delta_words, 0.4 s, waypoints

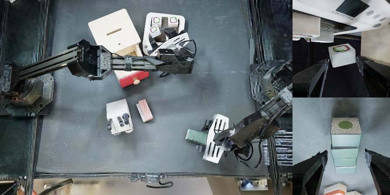R 184 928 96, -25 97 8, -32 0 -95, 54. L 28 875 477, -43 51 75, -84 9 -54, 39. Camera 964, -1 97 25, 100 1 0

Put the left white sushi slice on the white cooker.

R right 0 open 1 L left 1 down 10 tipaway 0 close 6
